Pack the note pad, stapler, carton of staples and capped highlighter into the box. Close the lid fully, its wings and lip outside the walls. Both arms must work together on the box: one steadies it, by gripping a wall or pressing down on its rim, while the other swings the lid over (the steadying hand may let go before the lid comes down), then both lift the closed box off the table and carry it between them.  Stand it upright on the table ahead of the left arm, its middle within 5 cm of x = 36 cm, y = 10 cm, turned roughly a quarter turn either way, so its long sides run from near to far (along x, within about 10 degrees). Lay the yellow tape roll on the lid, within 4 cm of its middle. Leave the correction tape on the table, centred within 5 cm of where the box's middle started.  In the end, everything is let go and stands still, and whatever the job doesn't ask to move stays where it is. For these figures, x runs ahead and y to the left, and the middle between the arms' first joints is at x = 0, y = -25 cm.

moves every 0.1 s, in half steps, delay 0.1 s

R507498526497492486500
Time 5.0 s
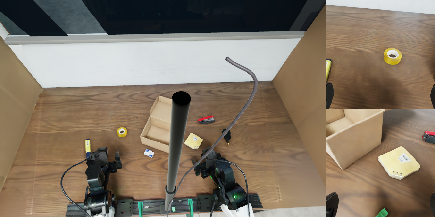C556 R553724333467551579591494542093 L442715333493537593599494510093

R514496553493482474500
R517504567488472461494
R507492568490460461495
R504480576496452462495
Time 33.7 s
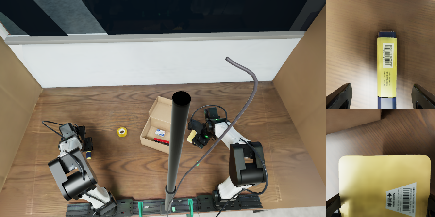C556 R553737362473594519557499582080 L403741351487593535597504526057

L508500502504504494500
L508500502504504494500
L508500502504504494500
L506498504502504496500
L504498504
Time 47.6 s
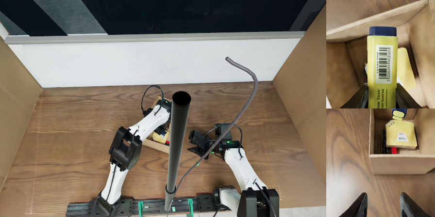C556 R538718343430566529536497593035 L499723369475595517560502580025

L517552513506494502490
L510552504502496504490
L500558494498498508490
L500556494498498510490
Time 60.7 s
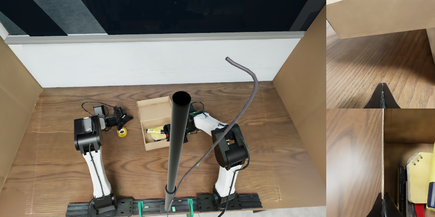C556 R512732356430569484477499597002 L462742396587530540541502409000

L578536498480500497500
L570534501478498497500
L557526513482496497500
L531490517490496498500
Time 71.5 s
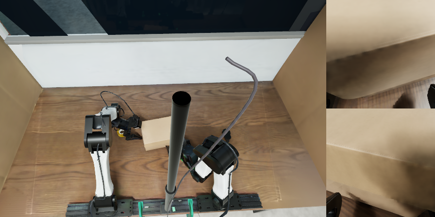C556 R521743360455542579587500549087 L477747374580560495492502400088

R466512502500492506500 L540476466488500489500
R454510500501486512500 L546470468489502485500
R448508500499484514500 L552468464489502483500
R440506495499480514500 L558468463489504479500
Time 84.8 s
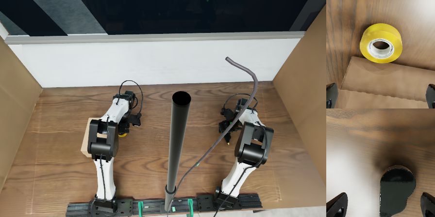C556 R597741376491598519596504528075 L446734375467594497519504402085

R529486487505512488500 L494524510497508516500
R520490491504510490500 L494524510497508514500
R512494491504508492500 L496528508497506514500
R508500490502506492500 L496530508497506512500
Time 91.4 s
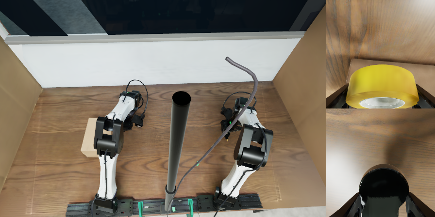C556 R595738374496599516597500524046 L449734375460591492516498401055

R409514484498506502490 L484424501518474501490
R433512485498508502490 L486424509522478501490
R433512483496508500490 L466426500520482501490
R429514483496510500490 L447434486514486503490
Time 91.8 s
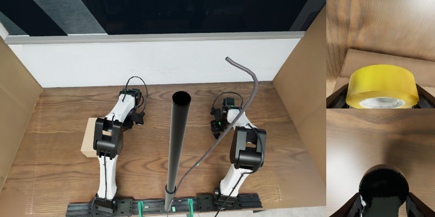C556 R582738374495599516597501525046 L449728374460591491523500403055

R413516482496508500490 L431442471506488504490
R435514483498508500490 L443458467500492504490
R436512489498508500490 L441474467
R432512495498508500490 L435482469496502504490
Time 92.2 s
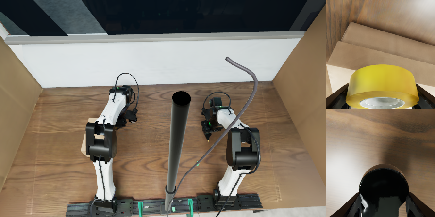C556 R569739374496599516597500525046 L442720371462592492529504404055

R416512500500508500490 L423482466496504504490
R432512503500508500490 L435480477498506504490
R434510503500508500490 L435484475496508504490
R430512501498508500490 L433490473494510504490
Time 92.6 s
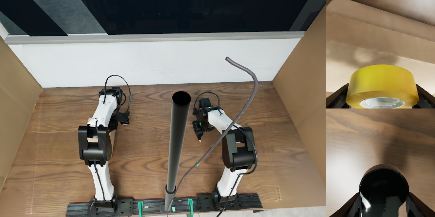C556 R558738374495598517597500525046 L432719366462592489529501404055

R416516498498508500490 L421494466492510504490
R436522497496508498490 L437492473494508506490
R438528493494510498490 L457502480496508506490
R434528493494510496490 L471516487498508506490
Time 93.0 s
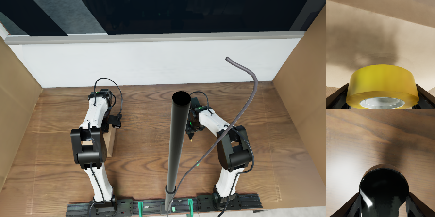C556 R545737374495598518597501525046 L423720362463592487527497404055

R418530490492508496490 L471526485496506504490
R434528491492506496490 L473518483496502504490
R436528493494508496490 L479518487496502506490
R434528493494508496490 L484524491498500506490
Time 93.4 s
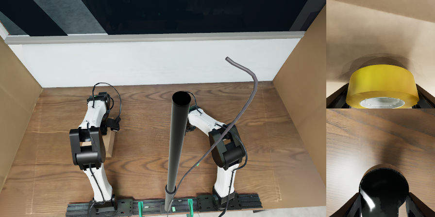C556 R533738374495598518597500525046 L420724361463592487524496403055

R418528492494508496490 L486530491496500506490
R438528491494506496490 L488528489494500504490
R438528493496508496490 L490520494496500504490
R434528495496508496490 L492512498498500504490
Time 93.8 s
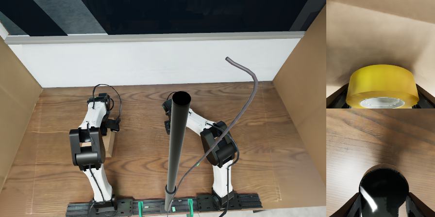C556 R521739374495598517597501524046 L420725361462592488523497403055

R420532494496506496490 L494504502500500502490
R438532489496506496490 L494502504
R450552492496506496490 L496502502500500502514
R454570498498508496490 L496502504500500502512
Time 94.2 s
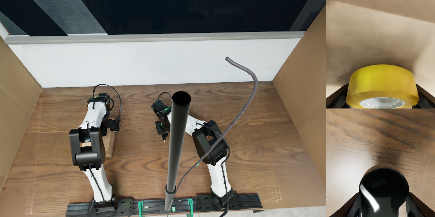C556 R509740374494598518597501524046 L420725361461592488523497403056

R464568498498506496490 L494502504500500502509
R489578483492504492490 L494502502
R509582478492504490490 L496502502
R511556488496504494490 L496478502
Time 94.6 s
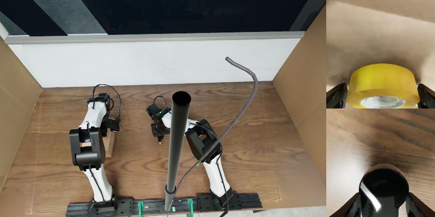C556 R504746374494598518597502523046 L420725361461592489523498403066

R512536493496502494490 L496454502
R510526492496502494514 L500430490504498502512
R508526492496502494512 L505414486510498504512
R508526492496502494509 L507420480510498504507
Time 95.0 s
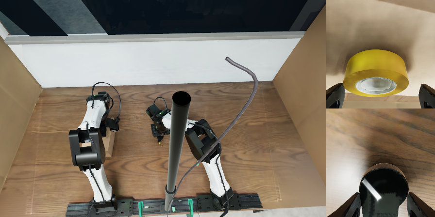C556 R504748375494598519597502523053 L420721359462591485523494403074

R508526492496502494500 L507416476512498505516
R508526492496502494500 L512418466510500502516
R508526492496502494500 L512426466508500502508
R508500492496502496500 L509446484510500502500
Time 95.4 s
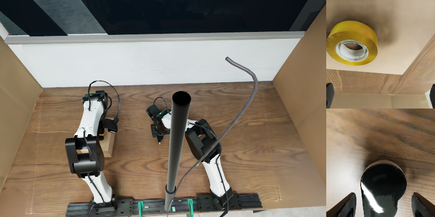C556 R504748375494598519597501523057 L421710352462591485523494403092

R506472492 L504468500510498502500
R517450477496502498516 L502480504508498502500
R519436473500502500516 L502482504506498502500
R521430469504500502508 L502482504506498502500
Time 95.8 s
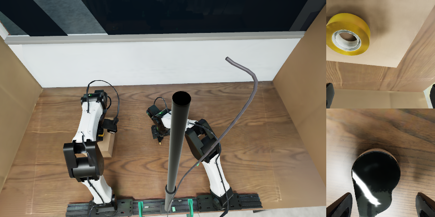C556 R507748372499599514597498522069 L422707350461591487522495403092

R519426473506500504521 L502482504508498502500
R517438477506500504520 L502482504508498502500
R513450479504500502510 L500486504506498502500
R513460479 L498490502
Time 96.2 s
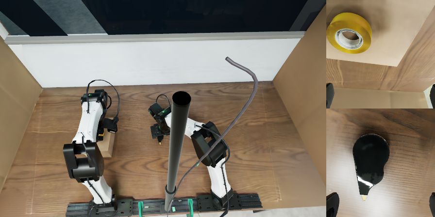C556 R509739369498599516598499522092 L422706351461591488523497403092

R511464482504500502500
R509464482
R509464482
R507466482
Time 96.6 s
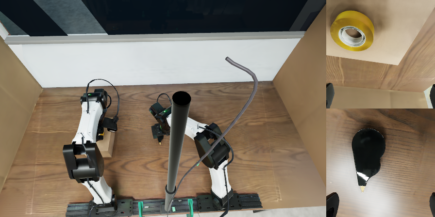C556 R511735367498599516598498522093 L422705351461591489523499403092

R507466482504500504500
R505472484
R505476486
R505480486
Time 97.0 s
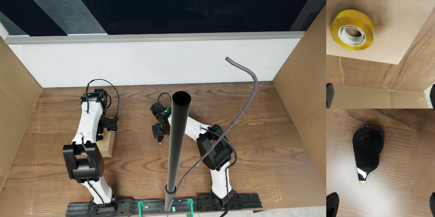C556 R511733367497599517598499522093 L422705351461591489523499403092

R505484486
R503484488
R503482488
R500484490
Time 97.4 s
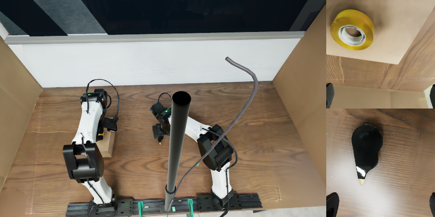C556 R512732366497599517598499522093 L422705351461591489523499403092

R498490494
R498498494
R500504496
R500504498
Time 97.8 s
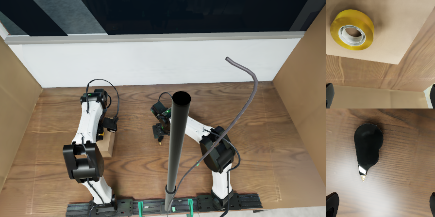C556 R512730365497598518598499522093 L422705351461591489523499403092

hold
hold
hold
hold
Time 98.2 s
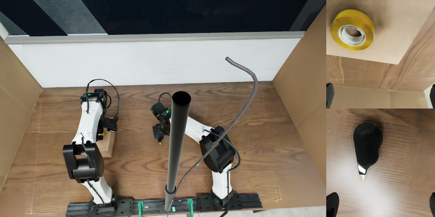C556 R512731365497598518598499522093 L422705351461591489523499403092

hold
hold
hold
hold
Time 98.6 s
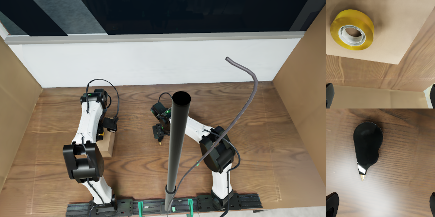C556 R512731365497598518598499522093 L422705351461591489523499403092

hold
hold
hold
hold
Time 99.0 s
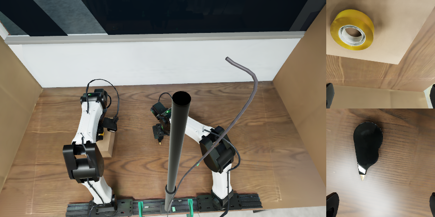C556 R512731365497598518598499522093 L422705351461591489523499403092

done
